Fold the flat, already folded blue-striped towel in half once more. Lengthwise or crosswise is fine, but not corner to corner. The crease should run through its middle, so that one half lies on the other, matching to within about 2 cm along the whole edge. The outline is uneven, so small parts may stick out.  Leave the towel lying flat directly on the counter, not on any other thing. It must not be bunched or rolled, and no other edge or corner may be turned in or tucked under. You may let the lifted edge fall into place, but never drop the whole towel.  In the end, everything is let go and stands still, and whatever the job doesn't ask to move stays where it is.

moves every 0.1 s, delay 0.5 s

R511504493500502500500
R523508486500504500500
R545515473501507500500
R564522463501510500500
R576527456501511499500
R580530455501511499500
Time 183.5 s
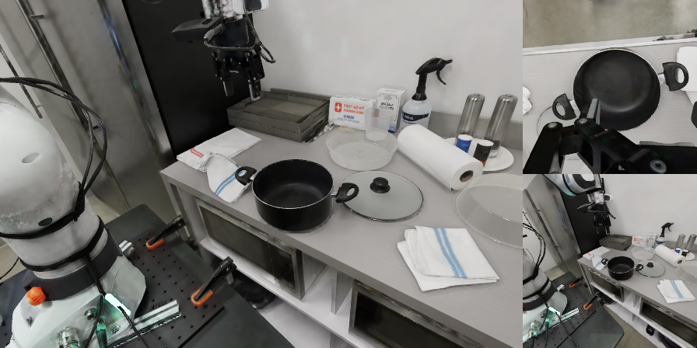C534 R482558410503600495431506572085e411451325

R580530457500511499500
R581530460500511499500
R581531461500510499500
R582533461500510500500
R582535461500510500500
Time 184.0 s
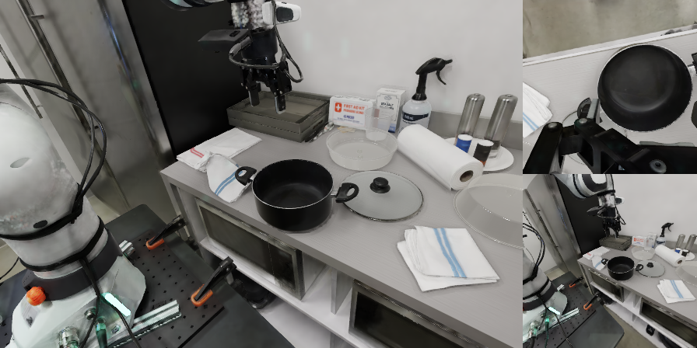C534 R499564398502600497440504580085e416451327

R582537462501511500500
R582540464502512500500
R581542466502512500500
R581544466502512500500
R580546467502511500500
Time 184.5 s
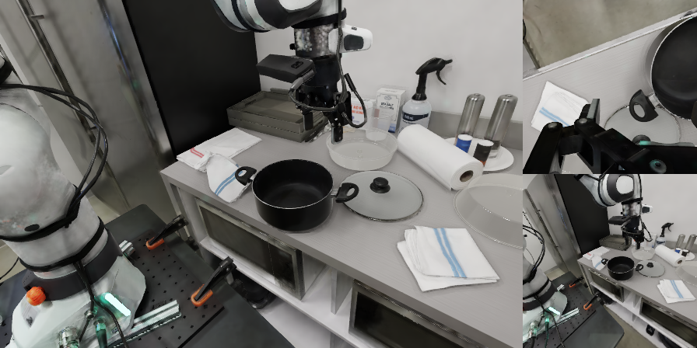C534 R526575380501600497454503589085e433454334

R579550467502511499500
R579553467502511499500
R576558469502512499500
R575562470502512499500
R568563474502511499500
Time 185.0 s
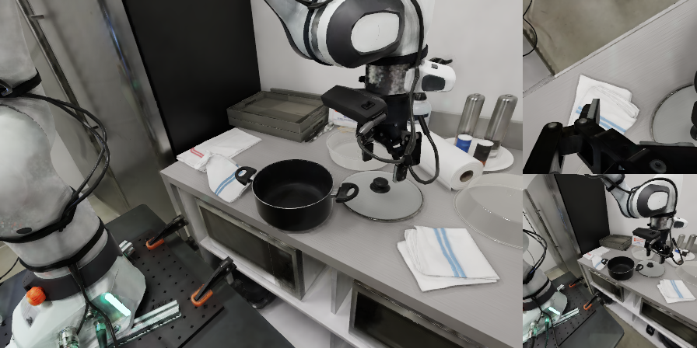C534 R552590364500600497469503595085e454464340

R561563478502510499500
R550556484502509499500
R542549490502508499500
R533537495502507499500
R526527499502507499500
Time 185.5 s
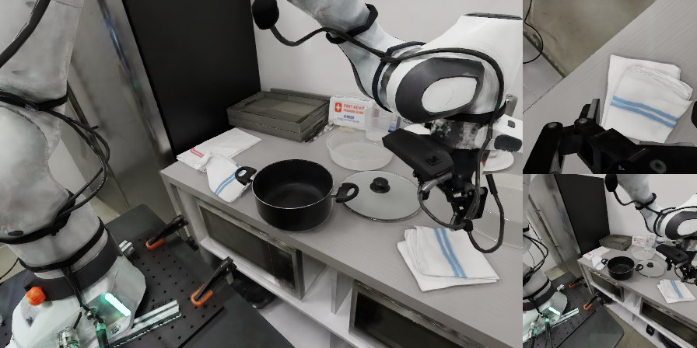C534 R576610350499600498485502599085e475482341

R519514502502505500500
R514505503502504500500
R510499504503504500500
R508497503503503500500
R506497503502503500500
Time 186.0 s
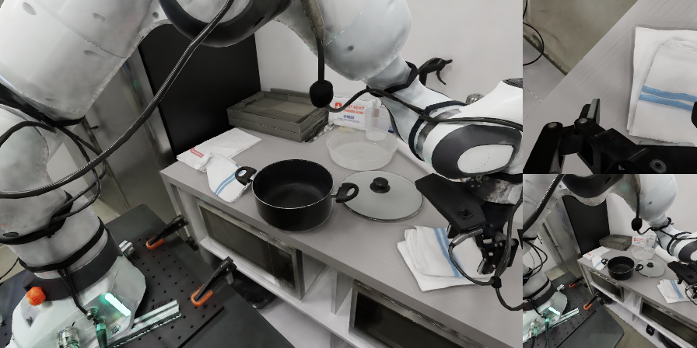C534 R589630343500600498493502600085e488502340

R504498503502503501500
R503499503502503501500
R503500502
R502500501
hold
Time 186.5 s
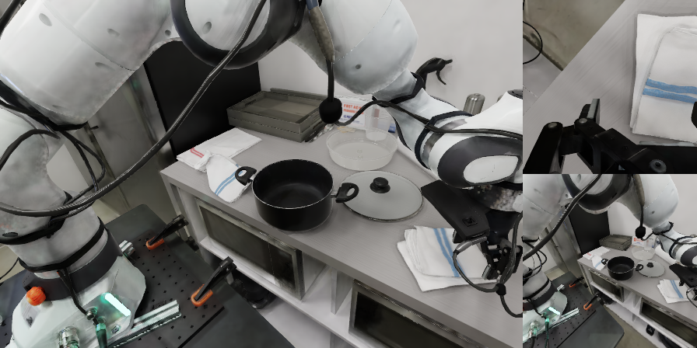C534 R592633343500600499495501600085e490507340

hold
hold
hold
hold
hold
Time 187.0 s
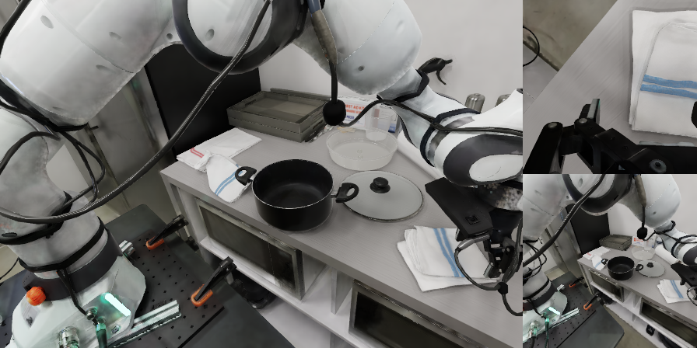C534 R593632344500600501498499600085e490508339

R499512499500499500460
R500524498500498500460
R500536498500498499460
R502544497500497499460
R504542497500497498470
R505536498500497497479
R505526498500497497488
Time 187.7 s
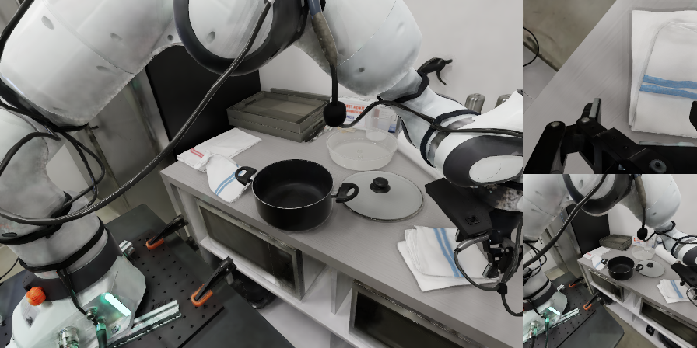C534 R593633344499600501498499600077e490509339

R504518499500497497500
R504510499500497497500
R502508499500497497500
R502508499500497497500
R502507499500497497500
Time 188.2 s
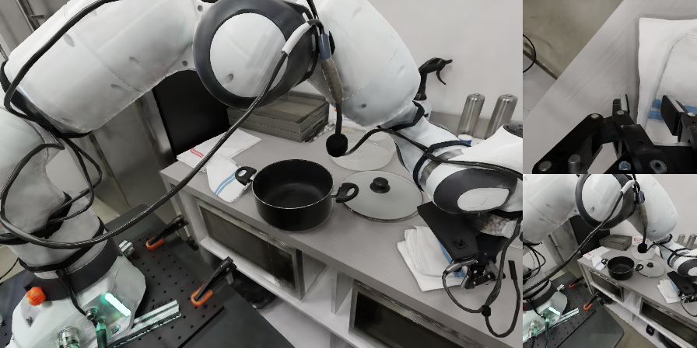C534 R590647343497600500498500600033e492517339

R502507499500497497468
R502507499500497497468
R502507498500497497471
R502507495500498497481
R500507498500498498490
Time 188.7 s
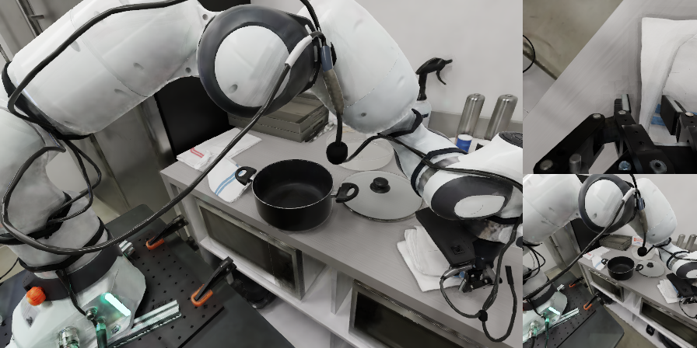C534 R590650343497600500497500600032e493520339

R499505499500498499491
R499503499500499499491
R499503499500499499491
R499503499
R499503499
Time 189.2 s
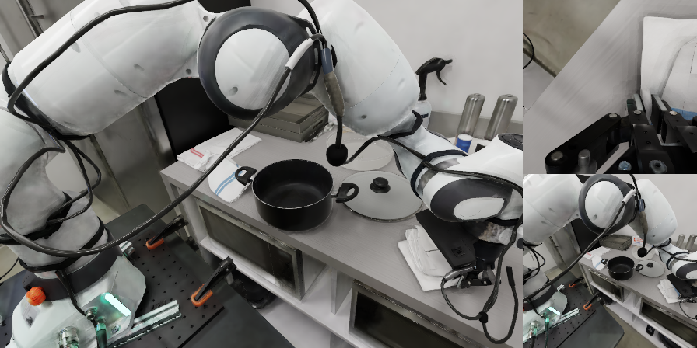C534 R591650343499600501496499600010e493520339

R499503499
R499503499
R499503499
R499503499
R499503499
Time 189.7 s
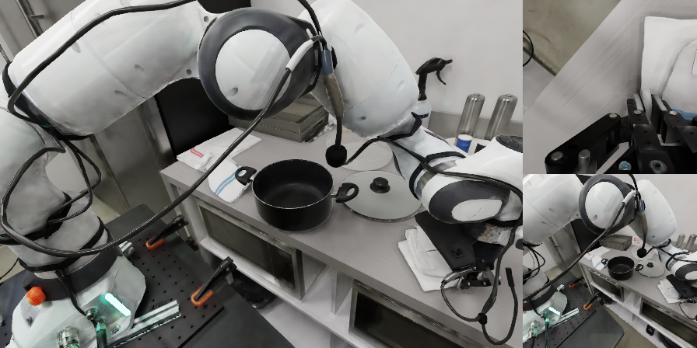C534 R591651343499600501495499600009e493520339

R499503499
R499503499
R499503499
R499502499
R499502499
R499503499
R499503499
R499502499
R499502499
R499502499
R499494501
R499486502
R499474506
R498462509
R496451517
R493442524
R489441532497501502491
R485444536495501503491
R483453539490502502491
R483461538486502501491
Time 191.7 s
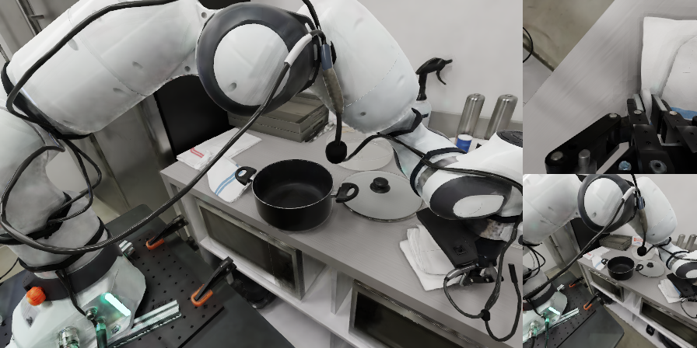C534 R593647344501600501495499600009e492518339

R484472524487503502491
R486481522487503501491
R488486520485503501491
R490492522482503500491
R493499528480503499491
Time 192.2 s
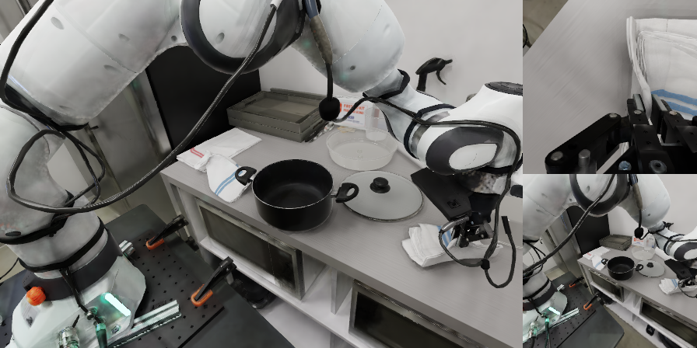C534 R593633359503600500493500600009e489509345

R497507529480503498491
R500514526481502497491
R503511513484502497491
R505511507486503498491
R508507503487503498491
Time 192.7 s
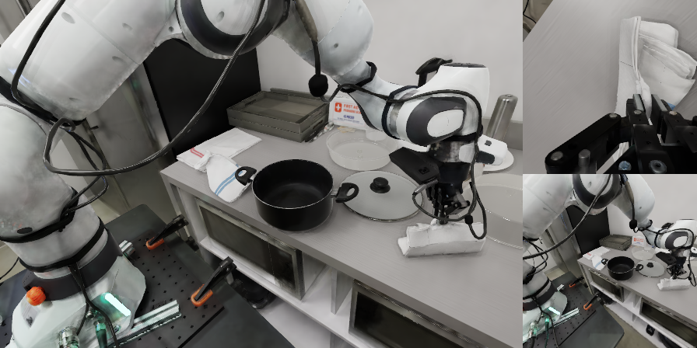C534 R588630373504599485493515599009e485510357

R509503503488503497491
R509500500489503497491
R508501498491503497491
R507500497492503498491
R507499496493503498491
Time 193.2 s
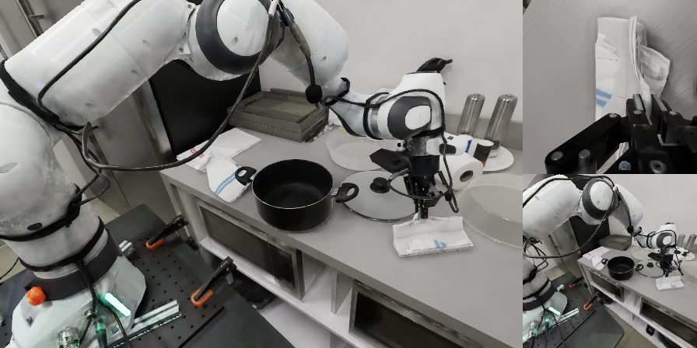C534 R586638383505596473492528596009e483519366

R507499497494502498491
R506499496494502497491
R506500497494502497491
R506501497495503497491
R506500497495503497491
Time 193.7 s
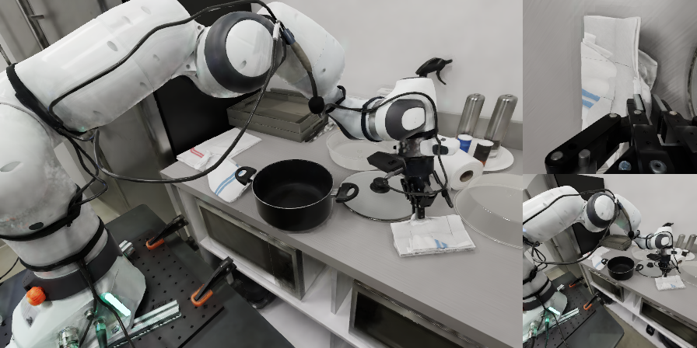C534 R586641386506595468493532594009e483526368

R506499497495502498491
R505498496495502498491
R505497496495502498491
R505497496496502497491
R505497496496502497491
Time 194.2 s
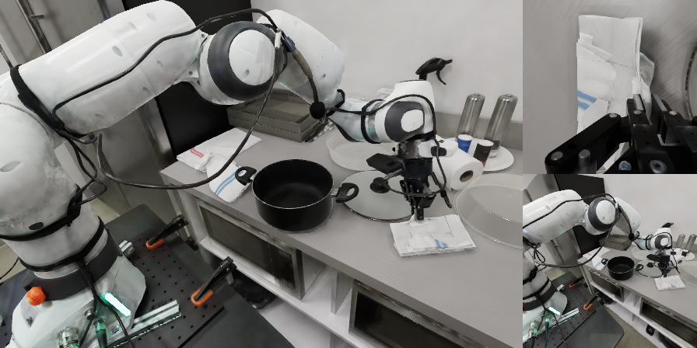C534 R587643387506594467493533594009e483529368

R505497496496502497491
R505497496496502498491
R504497496497501498491
R503497496
R502497497
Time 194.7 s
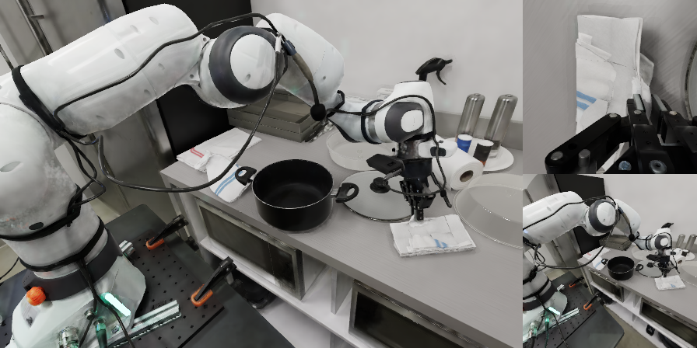C534 R587644387506594467493534594009e483530368

R501497498
R500497499
R499497500
R498498501
R498498501
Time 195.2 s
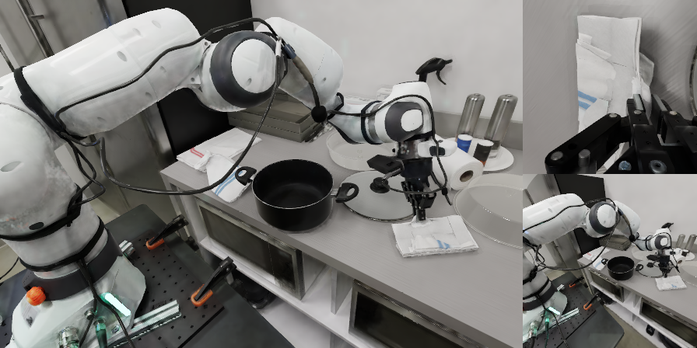C534 R588643386508593464495537593009e483532368

R498498501
R498498501
R498498501
R498498501
R498498501
R498498501500501501521
R498498501500501501521
R498498501500500501521
R499498500500500501512
hold
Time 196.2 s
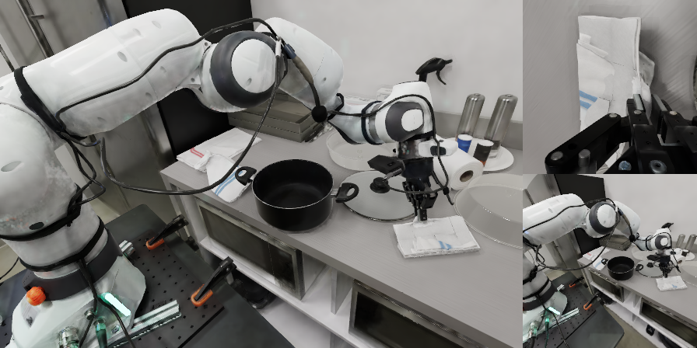C534 R588643386508593463495537593009e483532368

hold
hold
hold
hold
hold
